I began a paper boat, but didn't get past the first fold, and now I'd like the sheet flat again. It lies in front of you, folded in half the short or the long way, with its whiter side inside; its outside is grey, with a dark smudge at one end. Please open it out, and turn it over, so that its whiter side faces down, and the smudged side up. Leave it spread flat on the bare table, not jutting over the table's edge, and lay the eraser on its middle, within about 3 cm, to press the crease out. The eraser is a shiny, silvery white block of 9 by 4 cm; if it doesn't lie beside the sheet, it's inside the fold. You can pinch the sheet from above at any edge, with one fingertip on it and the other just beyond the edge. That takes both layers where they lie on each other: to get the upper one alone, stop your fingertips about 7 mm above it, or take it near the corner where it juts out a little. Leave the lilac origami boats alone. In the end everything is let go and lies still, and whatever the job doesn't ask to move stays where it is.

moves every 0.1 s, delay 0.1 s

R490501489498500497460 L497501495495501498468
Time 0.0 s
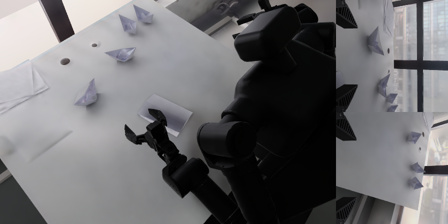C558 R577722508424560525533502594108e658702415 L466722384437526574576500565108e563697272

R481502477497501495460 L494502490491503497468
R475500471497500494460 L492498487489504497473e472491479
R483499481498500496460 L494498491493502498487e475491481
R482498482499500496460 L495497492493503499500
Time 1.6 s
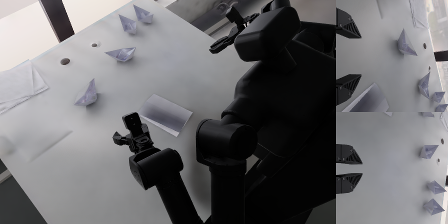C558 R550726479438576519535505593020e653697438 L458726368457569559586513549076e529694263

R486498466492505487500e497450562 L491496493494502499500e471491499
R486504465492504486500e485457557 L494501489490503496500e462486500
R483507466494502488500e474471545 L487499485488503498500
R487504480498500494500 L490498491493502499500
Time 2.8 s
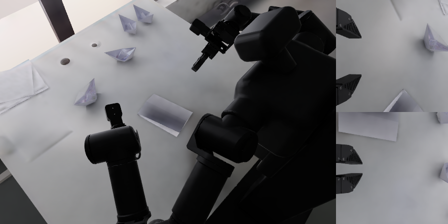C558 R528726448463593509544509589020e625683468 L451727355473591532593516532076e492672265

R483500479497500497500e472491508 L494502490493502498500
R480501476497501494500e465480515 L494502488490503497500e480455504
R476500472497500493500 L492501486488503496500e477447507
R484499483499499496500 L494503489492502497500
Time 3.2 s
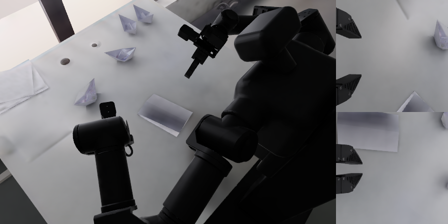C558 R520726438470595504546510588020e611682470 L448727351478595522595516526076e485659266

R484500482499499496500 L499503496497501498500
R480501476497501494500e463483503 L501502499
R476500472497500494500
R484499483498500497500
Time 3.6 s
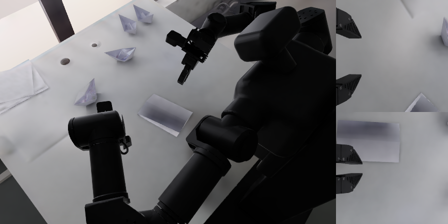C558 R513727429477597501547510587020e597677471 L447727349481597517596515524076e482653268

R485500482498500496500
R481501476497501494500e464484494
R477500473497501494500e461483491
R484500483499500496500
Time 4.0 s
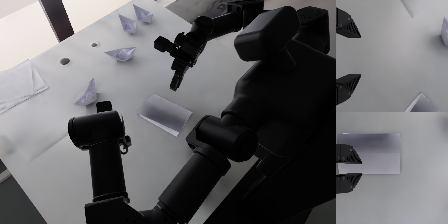C558 R505727420484599497549511586020e584673469 L447727349481597517596515524076e482653268

R487500486499500497500
R488501485498500497500e479485495 Le500494499
R489501486498500497500e480480496 Le500494499
R491500492500500497500
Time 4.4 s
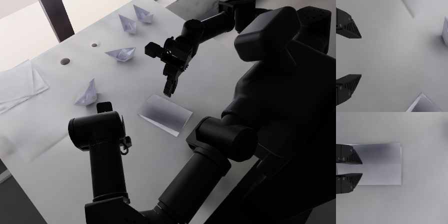C558 R500727413488599494550511586020e575669465 L447728349481597517596515524076e482652268

R493500492
R494500492499500498500e489484498
R496500494e490479501
R495499499
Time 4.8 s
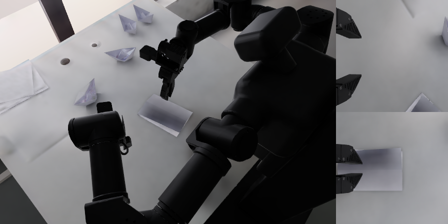C558 R497728410491599492550511586020e570664464 L447728349481597517596515524076e482651268

R496500497500501499500
R496500495e491485498
R497500495499500498500e491482498
R498499500
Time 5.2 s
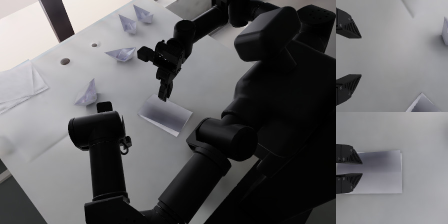C558 R495727408493599491551511585020e567659464 L447728349481597517596515524076e482651268

hold
hold
hold
R499512490500499500500
R497524481501498499500
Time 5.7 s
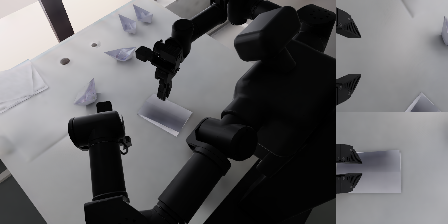C558 R495728408493599492551511585020e566657463 L447728349481597517596515524076e482651268

R498523483501497499500
R498523483
R497523484500498499500e489504487
R499523483e488503486
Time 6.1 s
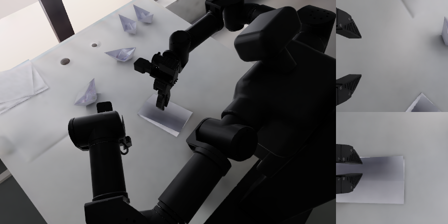C558 R493737400494599492549510587020e562660458 L447728349481597517596515524076e482651268

R499513493
R498510494501499500500
R498511493
R499512492
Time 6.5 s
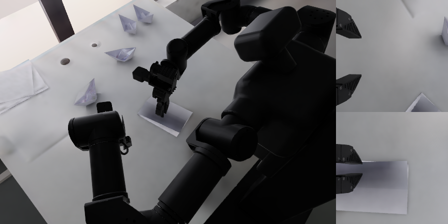C558 R493742396495600492547509588020e559661454 L447728349481597517596515524076e482651268

R499511494501499500500
R499509495
R499507496
R499506497
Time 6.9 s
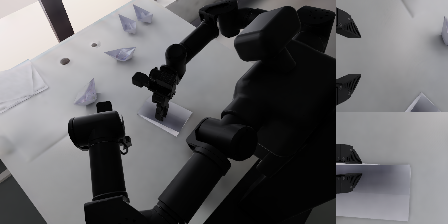C558 R493745393496600492546509588020e557663452 L447728349481597517596515524076e482651268

R499506497500499499500
R499507496
R500506496
R501504497
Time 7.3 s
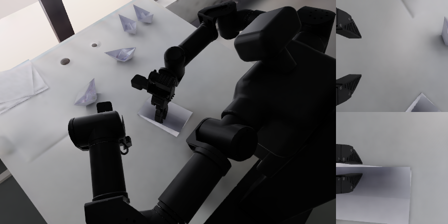C558 R492747392496600492545508589020e556663450 L447728349481597517596515524076e482651268

hold
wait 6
R500504501
R500506501
R501507500
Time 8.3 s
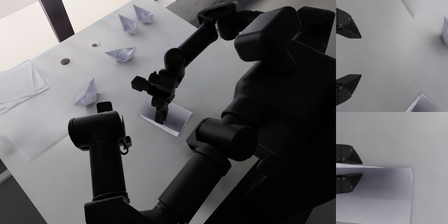C558 R492749392496600492545509589020e556664450 L447728349481597517596515524076e482651268

R500506499
R500507500
R501507500
R501506500
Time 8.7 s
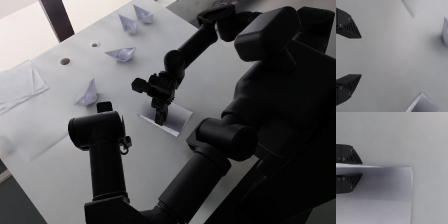C558 R492752392496600492546509589020e556665449 L447728349481597517596515524076e482651268

R501503500
hold
hold
hold
R500500500500500500481
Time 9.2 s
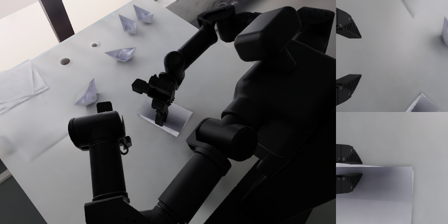C558 R492753392496600492546508589020e556666449 L447728349481597517596515524076e482651268

R500500500500500500481
R500500500500500500488
R500500500500500500493
R500500500500500500493
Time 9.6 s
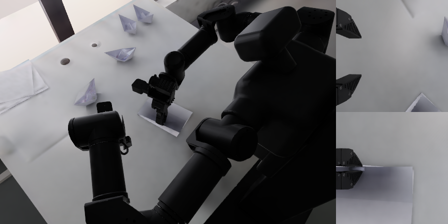C558 R492753392496600492546508589009e556665449 L447728349481597517596515524076e482651268

R500500500500500500493
R504482507501501500493
R509465515502502500492
R510455522502502499493
R511455525503501498493
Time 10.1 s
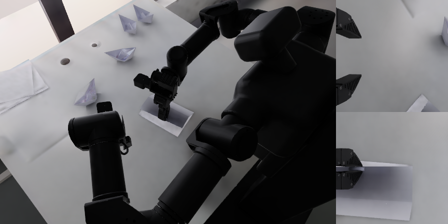C558 R495745396498600495547506588009e559663453 L447728349481597517596515524076e482651268

R514461531504501499493
R517465535504500499493
R514478528503500498493
R508487517502501499493
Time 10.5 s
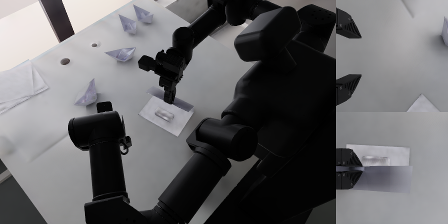C558 R502731408500600500547499588009e564655462 L447728349481597517596515524076e482651268

R507493511502500499492e503481507
R506494509e502479505
R504495510
R504496508501501499493
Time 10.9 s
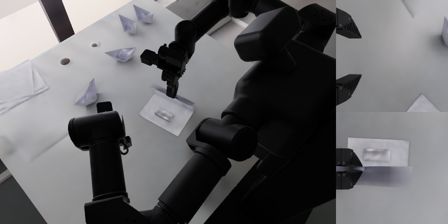C558 R504729413501600503547497588009e566649464 L447728349481597517596515524076e482651268

R504497506
R504497505
R504497505501500499493e500487501
R504496505e499485501
